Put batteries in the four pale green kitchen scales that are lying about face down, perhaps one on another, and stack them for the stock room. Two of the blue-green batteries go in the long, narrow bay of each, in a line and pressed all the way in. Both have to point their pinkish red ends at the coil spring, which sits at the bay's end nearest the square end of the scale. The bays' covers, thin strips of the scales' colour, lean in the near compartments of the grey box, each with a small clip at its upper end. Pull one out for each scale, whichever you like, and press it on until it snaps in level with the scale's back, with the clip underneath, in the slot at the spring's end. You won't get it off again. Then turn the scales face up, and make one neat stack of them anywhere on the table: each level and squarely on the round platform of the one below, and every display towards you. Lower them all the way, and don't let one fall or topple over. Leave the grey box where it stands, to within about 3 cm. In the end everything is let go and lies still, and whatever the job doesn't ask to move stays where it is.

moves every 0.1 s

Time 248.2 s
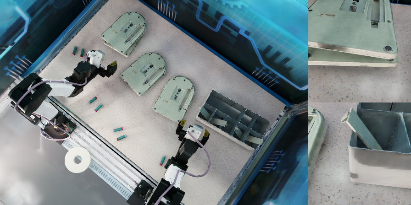C578 R547803289544543579589492455093 L441800374555535576582492444093

R492493500498498500500
R485486500497496500500
R487486499488487480500
R492485501482478460500
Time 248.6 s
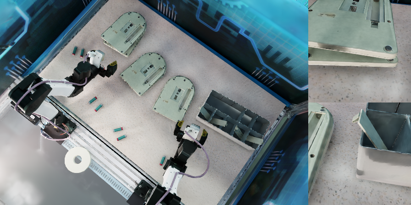C578 R544801288542544579591484461093 L441800374555535576582492444093

R483493501479474463492
R471495500479474474492
R461493501481474484489
R458493501483475489494
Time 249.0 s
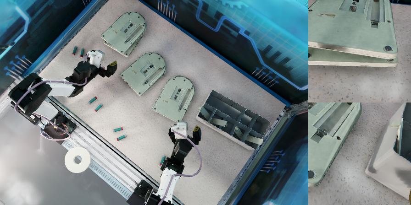C578 R537800289534551579589456490081 L441800374555535576582492444093

R457499500482476493491
R453506497481475495494
R452505496481475496490
R453503496483475496493
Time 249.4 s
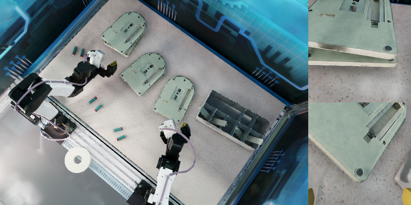C578 R523802289519564575586453519070 L441800374555535576582492444093

R454501496484475496491
R454500495485475496494
R454500495485474496491
R454501494485474497493
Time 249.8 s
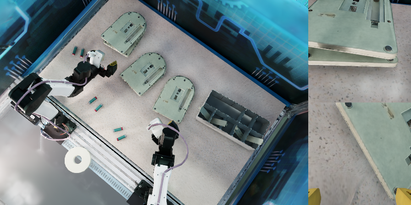C578 R510802289506573568576453545059 L441800374555535576582492444093

R455503494484474497491 L491494504496498504492
R454506492483474497494 L481487508491496507492
R454507491483474496491 L474488513487493511485
R455507490483474496493 L473490515485493512489
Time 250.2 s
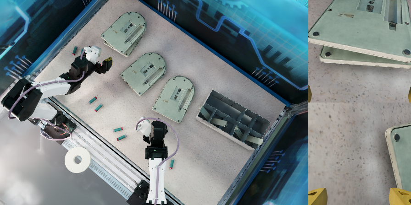C578 R497803289494582557560458568047 L435796378548543577587493450078

R456507490483474496491 L472509510479494515484
R458506489483475496494 L468522504474494517489
R457506488484475496491 L468521502473494517483
R458506487484474496493 L469518503474494515489
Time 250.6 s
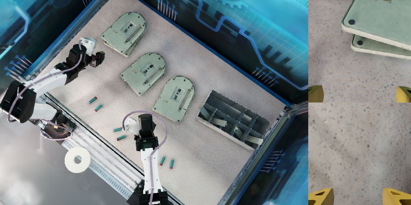C578 R483805290486589543539465585036 L426798383533563570592496461057

R458506486483474496491 L469519502473494514484
R459506486483474496495 L468522500472494514489
R459505485483474496500 L468520499471494512484
R459505483482474496500 L469518499471494511489
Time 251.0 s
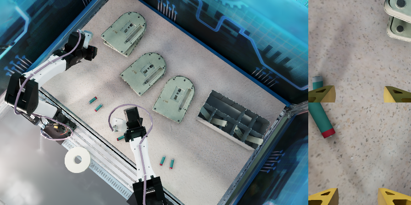C578 R470806291483594529515473595030 L417802388518582555596498471037

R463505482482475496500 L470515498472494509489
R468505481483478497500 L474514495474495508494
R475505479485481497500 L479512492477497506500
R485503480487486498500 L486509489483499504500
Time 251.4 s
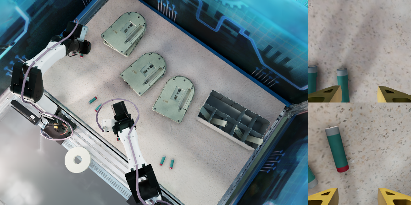C578 R460808291482597517494482598030 L409806390508592538598500479029

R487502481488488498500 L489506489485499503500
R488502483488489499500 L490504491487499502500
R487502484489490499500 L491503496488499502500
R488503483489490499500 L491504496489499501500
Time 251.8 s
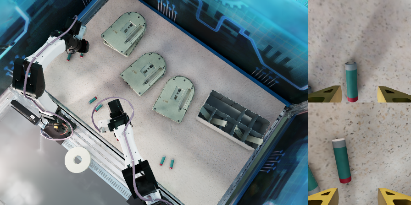C578 R456808290483598511486486598030 L406807390505595530598501481029

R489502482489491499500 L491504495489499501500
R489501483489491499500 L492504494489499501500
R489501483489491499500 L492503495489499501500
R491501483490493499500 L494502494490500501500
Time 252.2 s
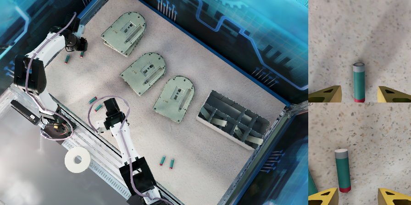C578 R453808290484598508480489597030 L404808391503597524599501484029

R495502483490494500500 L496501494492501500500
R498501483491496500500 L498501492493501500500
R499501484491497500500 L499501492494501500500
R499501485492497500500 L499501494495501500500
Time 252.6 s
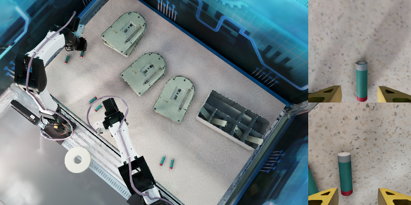C578 R452809289484599506478491597030 L403808391503598522599501484029

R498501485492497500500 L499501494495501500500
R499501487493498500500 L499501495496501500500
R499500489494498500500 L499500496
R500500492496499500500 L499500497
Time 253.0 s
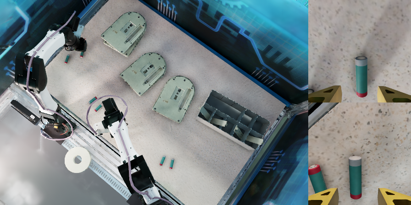C578 R452809287484599500476496597030 L403808390503598518599500483029

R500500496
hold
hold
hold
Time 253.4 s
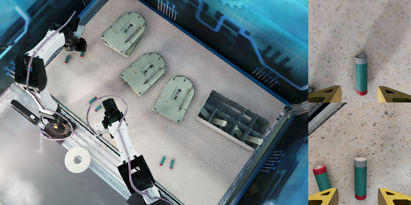C578 R452809286484599498475498597030 L403808389503598518599500483029

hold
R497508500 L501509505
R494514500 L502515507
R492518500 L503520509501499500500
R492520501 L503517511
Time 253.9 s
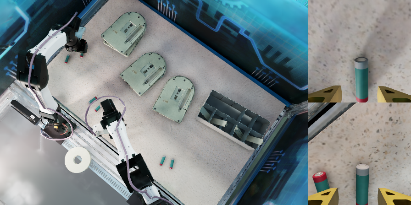C578 R450811285484599497473499596030 L403812389502599514599500483029

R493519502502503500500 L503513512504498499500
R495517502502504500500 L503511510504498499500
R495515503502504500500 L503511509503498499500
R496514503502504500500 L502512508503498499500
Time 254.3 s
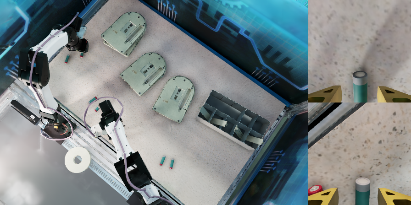C578 R448815284485599496473499596030 L404815392503599516599500483029

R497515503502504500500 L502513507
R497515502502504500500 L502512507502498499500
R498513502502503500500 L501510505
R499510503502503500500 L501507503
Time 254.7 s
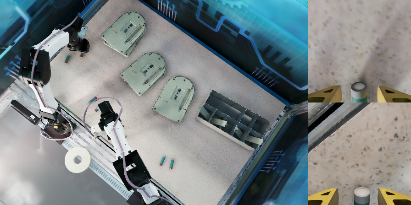C578 R447817284485599497474499596030 L404818393503599516599500483029

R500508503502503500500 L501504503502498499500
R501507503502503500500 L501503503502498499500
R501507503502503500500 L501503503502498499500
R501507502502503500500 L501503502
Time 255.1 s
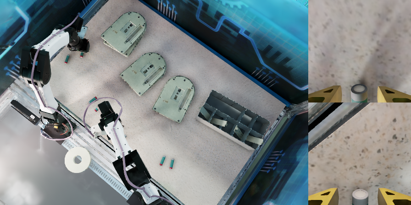C578 R447818284484599497474499597030 L404818393503599517599500483029

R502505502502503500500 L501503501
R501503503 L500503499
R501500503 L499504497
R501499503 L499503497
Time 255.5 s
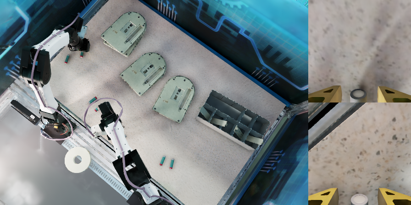C578 R447819285484599498476498597030 L404818394503598518599499485029

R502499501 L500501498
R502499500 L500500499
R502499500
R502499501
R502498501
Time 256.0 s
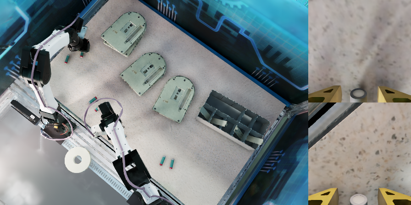C578 R447819285484599499477497597030 L404819394503598518599499485029

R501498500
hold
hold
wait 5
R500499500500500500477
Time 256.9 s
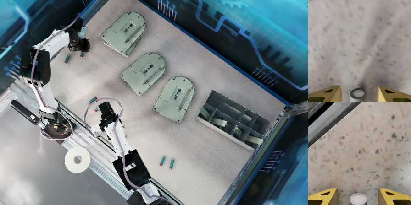C578 R447819285484599499477497597024 L404819394503598518599499485029

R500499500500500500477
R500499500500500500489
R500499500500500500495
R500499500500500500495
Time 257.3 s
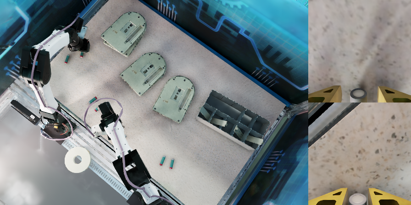C578 R447819285484599499477497597013 L404819394503598518599499485029

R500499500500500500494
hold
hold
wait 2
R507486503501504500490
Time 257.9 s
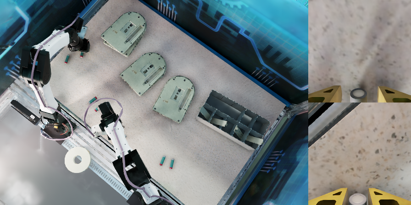C578 R447819285484599499477497597013 L404819394503598518599499485029

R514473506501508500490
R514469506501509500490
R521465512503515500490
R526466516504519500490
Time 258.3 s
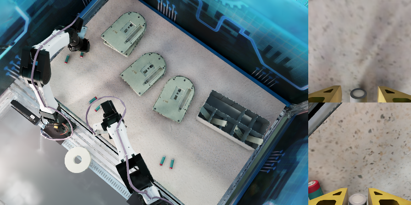C578 R451812286484599502485496599013 L404819394503598518599499485029

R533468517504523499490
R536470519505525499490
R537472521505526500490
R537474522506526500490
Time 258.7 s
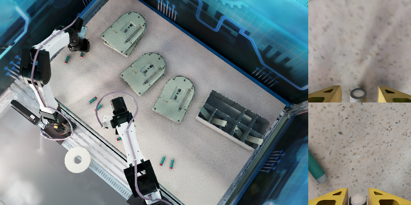C578 R463805291487599508509493599013 L404819394503598518599499485029

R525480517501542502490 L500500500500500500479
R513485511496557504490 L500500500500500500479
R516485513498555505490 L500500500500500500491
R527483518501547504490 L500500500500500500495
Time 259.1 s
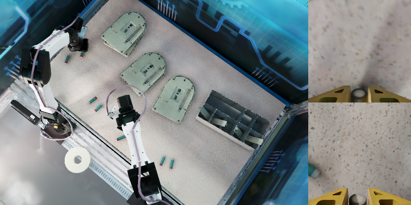C578 R469803293489599511552496585013 L404819394503598518599499485013

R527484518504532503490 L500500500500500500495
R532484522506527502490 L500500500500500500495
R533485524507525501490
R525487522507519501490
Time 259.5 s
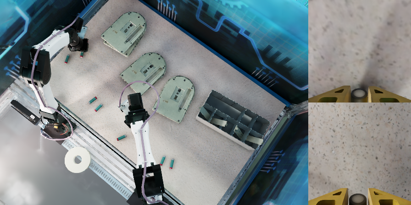C578 R479801296492599513574497567013 L404819394503598518599499485013

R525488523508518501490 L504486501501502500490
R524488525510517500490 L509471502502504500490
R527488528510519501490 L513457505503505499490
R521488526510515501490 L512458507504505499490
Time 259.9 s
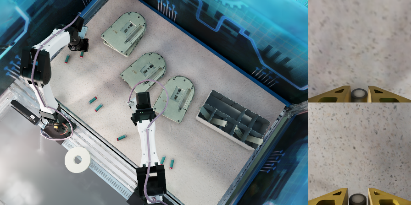C578 R486801298495599514584497554013 L405816393503599516599500484013

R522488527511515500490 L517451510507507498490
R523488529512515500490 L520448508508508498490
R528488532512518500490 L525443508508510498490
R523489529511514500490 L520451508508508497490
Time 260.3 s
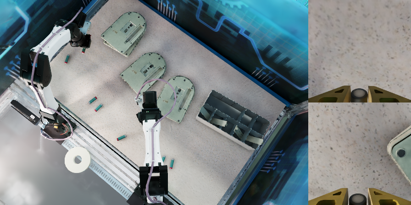C578 R493801301497598518591495542013 L411806395505598520597499477013

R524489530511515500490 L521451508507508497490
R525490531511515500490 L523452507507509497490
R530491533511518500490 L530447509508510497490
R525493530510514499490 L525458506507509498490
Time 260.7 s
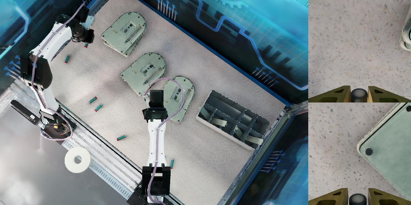C578 R500799304500597523596494528013 L418795397509597524595499470013

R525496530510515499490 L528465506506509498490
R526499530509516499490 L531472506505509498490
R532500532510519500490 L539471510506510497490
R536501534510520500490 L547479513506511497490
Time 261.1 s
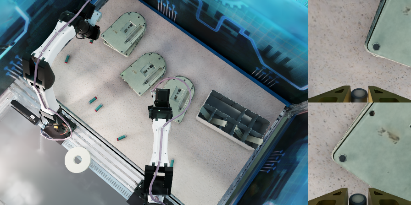C578 R506798307503596526599493514013 L428787399513595528592499462013

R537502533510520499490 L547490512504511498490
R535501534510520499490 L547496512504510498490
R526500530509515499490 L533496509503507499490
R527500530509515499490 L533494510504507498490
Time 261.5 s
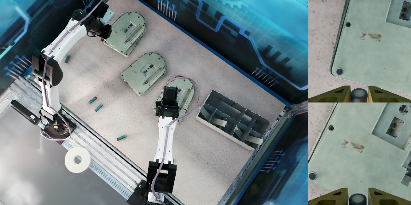C578 R514799311507596529600494497013 L441788401516594529589499454013

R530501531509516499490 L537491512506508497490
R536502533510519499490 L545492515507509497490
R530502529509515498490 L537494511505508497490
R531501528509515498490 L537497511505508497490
